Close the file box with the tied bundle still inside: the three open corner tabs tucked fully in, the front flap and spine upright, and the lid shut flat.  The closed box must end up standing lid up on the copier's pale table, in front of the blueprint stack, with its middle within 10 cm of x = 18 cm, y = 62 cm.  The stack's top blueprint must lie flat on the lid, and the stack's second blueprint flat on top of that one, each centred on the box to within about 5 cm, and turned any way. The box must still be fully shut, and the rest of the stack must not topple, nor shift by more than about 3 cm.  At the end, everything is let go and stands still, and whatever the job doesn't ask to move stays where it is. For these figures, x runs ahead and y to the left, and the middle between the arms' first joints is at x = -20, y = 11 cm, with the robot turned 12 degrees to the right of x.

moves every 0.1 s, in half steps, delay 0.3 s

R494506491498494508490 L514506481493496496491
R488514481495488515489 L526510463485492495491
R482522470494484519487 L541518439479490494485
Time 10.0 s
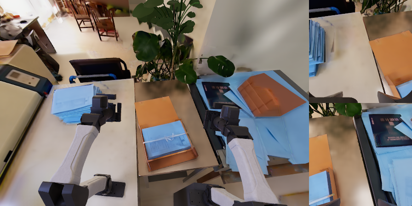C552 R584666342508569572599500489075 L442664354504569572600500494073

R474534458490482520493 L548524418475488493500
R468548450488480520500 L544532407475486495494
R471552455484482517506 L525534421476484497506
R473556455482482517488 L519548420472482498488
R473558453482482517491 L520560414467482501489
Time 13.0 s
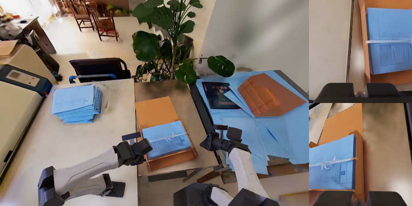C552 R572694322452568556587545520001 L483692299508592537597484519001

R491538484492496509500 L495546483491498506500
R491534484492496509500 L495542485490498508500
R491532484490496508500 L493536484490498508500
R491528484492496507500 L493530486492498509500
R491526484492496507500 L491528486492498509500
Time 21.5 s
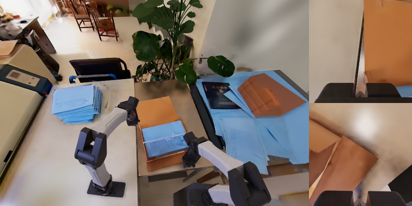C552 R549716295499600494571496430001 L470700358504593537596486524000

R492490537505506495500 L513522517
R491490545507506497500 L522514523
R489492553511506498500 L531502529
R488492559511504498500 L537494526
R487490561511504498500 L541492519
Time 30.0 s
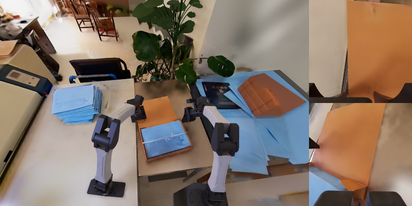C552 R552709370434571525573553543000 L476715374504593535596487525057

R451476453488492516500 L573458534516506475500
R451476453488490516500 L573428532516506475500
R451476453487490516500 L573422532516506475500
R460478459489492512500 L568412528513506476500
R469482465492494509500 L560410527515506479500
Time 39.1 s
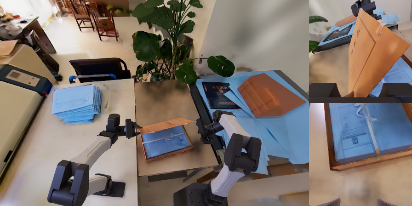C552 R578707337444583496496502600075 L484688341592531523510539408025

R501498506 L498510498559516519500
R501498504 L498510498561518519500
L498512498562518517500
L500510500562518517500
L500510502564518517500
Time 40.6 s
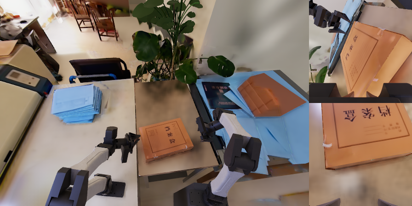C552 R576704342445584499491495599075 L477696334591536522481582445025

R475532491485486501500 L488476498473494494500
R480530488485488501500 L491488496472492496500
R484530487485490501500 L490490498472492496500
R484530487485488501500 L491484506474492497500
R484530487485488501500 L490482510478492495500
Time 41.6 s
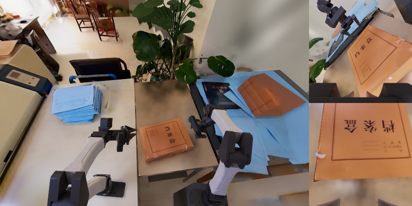C552 R568705345446584492477495597074 L475684339591535520489570429025

R492530482485494501500 L491500502490496500500
R490528480485494501500 L491502502490496500500
R490528480485494501500 L491500502492496500500
R492526482486496499500 L491498504494496501500
R495518487490496500500 L493496505
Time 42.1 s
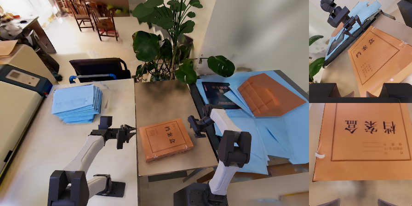C552 R567705346446584490475496597074 L475683339591535520491566426025

R499506494 L495498503
hold
hold
hold
R501500504
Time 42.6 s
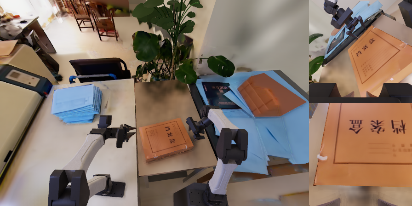C552 R566709343447583483473502596074 L474682339591536520492565424025

R501500504
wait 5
R487500505 L491492502490488500500
R472500508502502500500 L483484505480476500500
R466500507 L466470507471466500500
R462500504 L451454508471462500500
R459500500502506502500 L441448508470458498506
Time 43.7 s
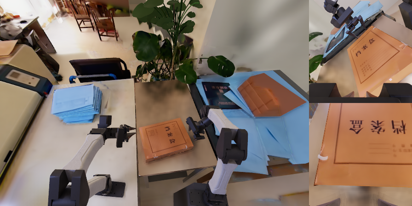C552 R565709343447583483472502596074 L473683339591537521495559420025

R454498494501508504500 L440456502466460497506
R438498485501510506500 L440470494460460496506
R417496476500508508500 L440474492460460496500
R392494469501506513500 L444482492460462494500
R370494465498506518500 L448488493462466494500
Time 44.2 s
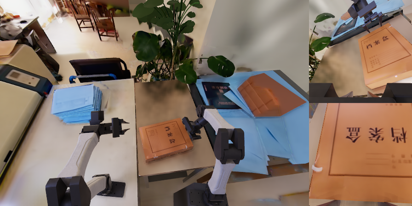C552 R560709343448584483474504596074 L462674344584540537518545412030

R378492466498506520500 L461496492467472493500
R380490467495506522500 L462502496469474493506
R374488465495506523500 L460502496469472493506
R378486466497508526500 L459500500471474494500
R374484465497508526500 L457498501473472492500
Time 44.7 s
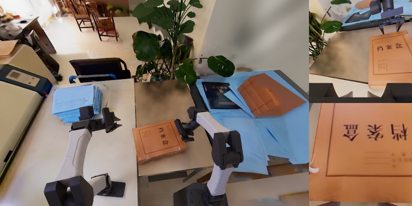C552 R547710340450585485475503597074 L451669345576544547538528412033

R370482465496508528500 L457498501471472492500
R378482470497506526500 L461500500473474492500
R375480472498506530500 L458500504473472492500
R373480473497506532500 L458502504473470490500
R381478475497506534500 L461502502475472491500
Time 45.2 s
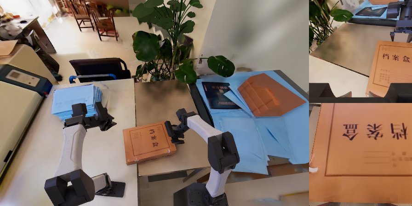C552 R531711336448584485478504597074 L442667348569548553555513417035

R376478476497504536500 L458502505475472491506
R370478477498504538500 L456502507474472488506
R376478478496502538500 L458504505476472489500
R372478479496500540500 L458506505476472489500
R370478479496500540500 L458506504476470489500
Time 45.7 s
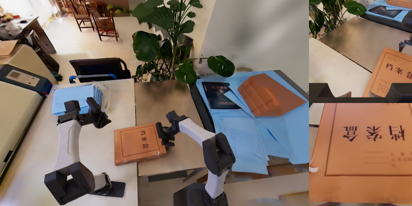C552 R515711333442580486481503598074 L433665350562552559569499428041

R375482480494500540500 L462504506478472489500
R371484481494498540500 L458504507478470489500
R369484481494496540500 L457506509476470487500
R377482482494496538500 L459506510478472487500
R373480483494496538500 L457508509478470487506
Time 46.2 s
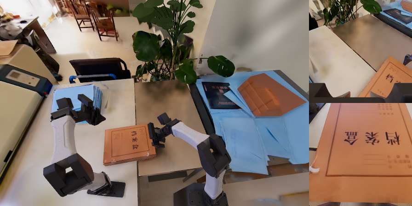C552 R498710331433573487483502599074 L424665353555555563580486442041

R366476484496494538500 L457508509478468487506
R372474487497494536500 L461508508480470488505
R366472486498492538500 L457508509480470488500
R364470484498492538500 L454510513481468486500
R375470484498492536500 L456508513480470488500
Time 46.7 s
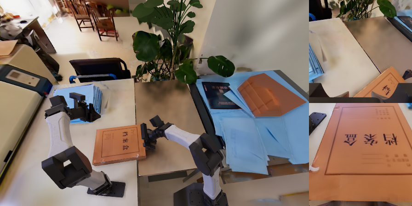C552 R483712330425565486485504599074 L415665356547558566588474461047

R370468485500492537500 L456510513481468486505
R371470483500492537500 L456510513481468486505
R375470482500492537500 L461512512482470486500
R373470480500492537500 L456514513482468486500
R372470477500492537500 L456514513483468484500
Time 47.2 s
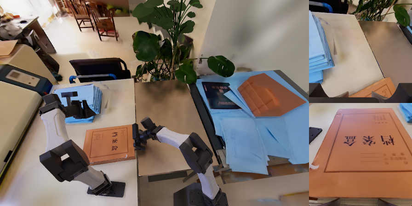C552 R466713330418556486486504599074 L406666359539561569591463481051

R382470479499492535500 L458512516484470487500
R380470477499492533500 L454512517484468487500
R379470475499492533500 L451512518485466485500
R393470475500492531500 L457512518486468487500
R392472471500492531500 L451516518485464485506
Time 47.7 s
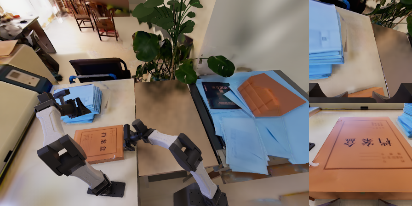C552 R448714329412545485485503599074 L398667362532565569589454502051

R390474471498494530500 L446518523483460482506
R392474471498494528500 L435520529484456480506
R394476468498494528500 L430522530484452480500
R411476467499494524500 L433524529484450478500
R423478467498494520500 L434524531486450479500
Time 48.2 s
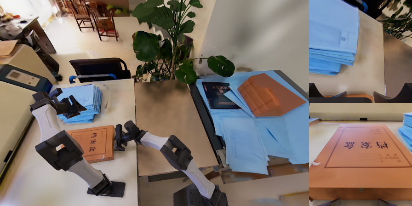C552 R432715330407534485485503599074 L388669366523568569580446525056

R441478469498494518500 L433524535486450479506
R451478471499494516500 L431524537488450481506
R463480472499494512500 L431526537488450481505
R469480473499496512500 L433530535488450479500
R489480475501500506500 L433532535490450480500
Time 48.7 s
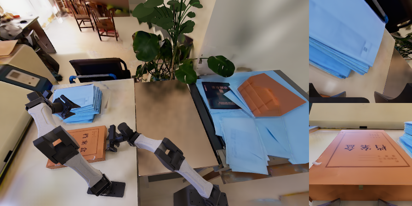C552 R421714329405527484484503599074 L376673371513572568560440553062

R507480477502506500500 L434536533490448480500
R535476479503510496500 L438538534490448480506
R564470479500514490500 L439538536492450480506
R560468488498512491500 L453528531495462487500
R564458497500512492500 L460528526496466489500
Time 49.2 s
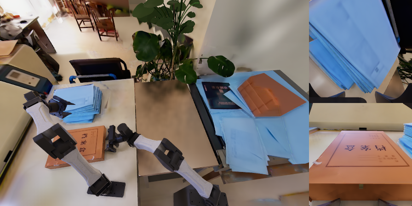C552 R421715328405527487486500599074 L364678376503576564533438572065

R573450503499512494500 L464528525496468489500
R591440507501514494500 L462530527496468489500
R573440511503512496500 L466528524497474493500
R567430512505512497500 L473530521497474493500
R563430503505510497500 L478526518497474493500
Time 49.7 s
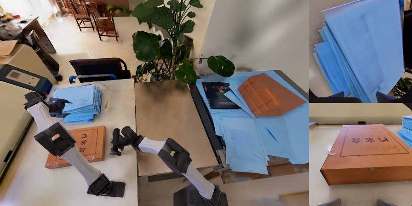C552 R434714324407535491492504600074 L358683381497579561510439579068

R567436494503508495500 L477526520499474494500
R560440494503508496500 L482530519499478494500
R554450497503508496500 L486534518497482493500
R548458496501508494500 L491538514496482491506
R542466495501508494500 L493540513496482491506
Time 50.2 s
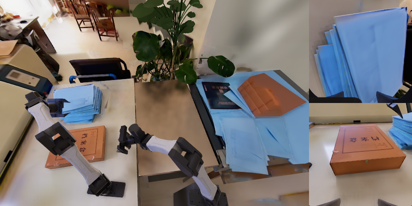C552 R445705325407537497498502600074 L354684383492580560496440580068

R538468494501508494500 L495536513495484493505
R536468493501506494500 L498532512497486495500
R534468495501506496500 L500532510497486495500
R534466495501506496500 L500534510497486493500
R536468495501506496500 L502526511497486495500
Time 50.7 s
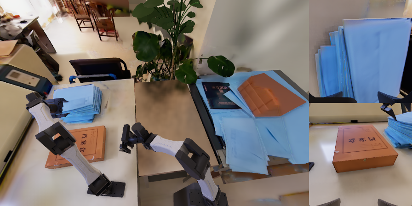C552 R450701325409540501502502600074 L352686384489581558484441579074

R532470494501506496500 L501516513498492498500
R526474495 L502516511
R521478496 L506516509
R522482494 L506516509
R520480494 L506516509
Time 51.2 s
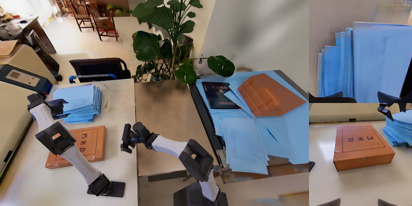C552 R452699325409542504505502600074 L351688384488582556476443579074

R520478494 L506516509
R515478497 L507516508
R508482500 L505514503
R504494501 L500512500
R502504498 L498508498
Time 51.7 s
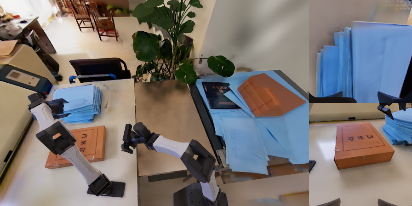C552 R454698324410543504505502600074 L352689385487582556477443579074

R500510498 L498504498
R500506500
R498506500
R500506500
R498504500
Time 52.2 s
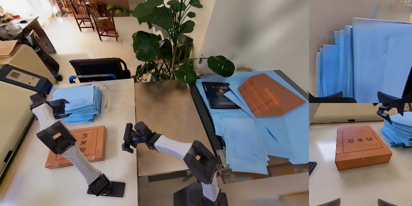C552 R455696324410542505506501600074 L352690385488582556477443579074

R500504500
R500504500
R498504500
R500504500
R498504500
R500504500
R498504500
R500504500
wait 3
L502512492
L503526484502498500500
L505530487
L497506493505498505500
L496510491497498505500
L499518487493500503500
L501524478489500502500
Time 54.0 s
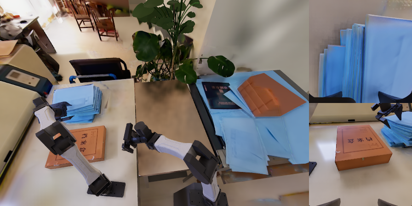C552 R455696324410542505506501600074 L353696384490582557475442578075

L503530468485498501500
L507530458482498500500
L509532447476498499500
L512532435474498497500
L516532424472498496500
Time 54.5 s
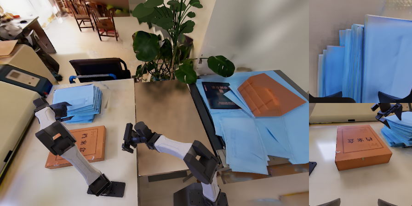C552 R455696324410542505506501600074 L353696384489581558476441577075

L518534414472500496500
L519534408475500495500
L518532414480500496492
L519528420486500497492
L517524428490502498485
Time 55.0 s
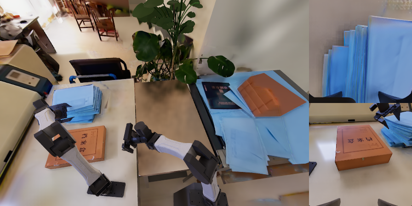C552 R455696324410543505506501600074 L354697380487581557476441577075

L518524434494502499493
L516516444492504498485
L520518445487504495500
L517494457495504497490
L519486457498502498500
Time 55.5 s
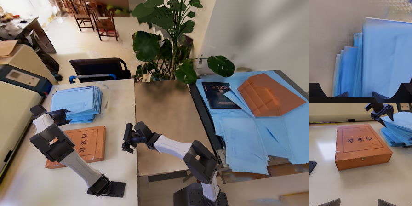C552 R455696324410543505506501600074 L355697373485578561476438574057

L517472467510502500500
L513466476518502504500
L507468497525504507500
L501468515531504509500
L500466518525504507500
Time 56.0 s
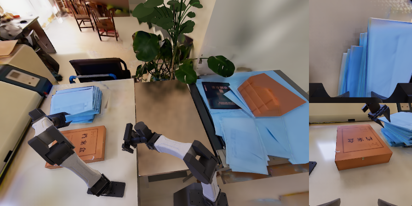C552 R455696324410543505506501600074 L356697369485576564476435572046

L497466524525502507500
L493466525523502509500
L495470525523500509500
L497472524521502506500
L499476524519502506500
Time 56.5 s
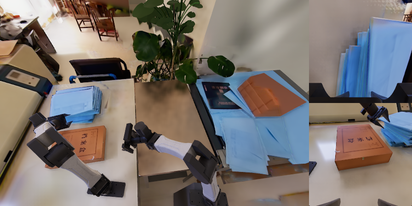C552 R455696324410543505506501600074 L355697370483568572478426564046

L499480526519504506500
L501484525518504504500
L506486520514504501500
L509490516510504500500
L510492512506506499500
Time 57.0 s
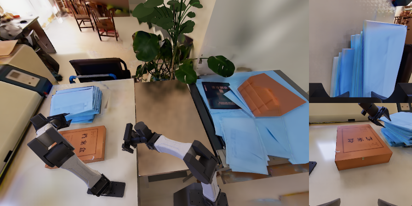C552 R455696324410543505506501600074 L353696373480561577480421557046

L510492512504506499500
L510492510505506497500
L508494510504504499500
L505492507
L501492506
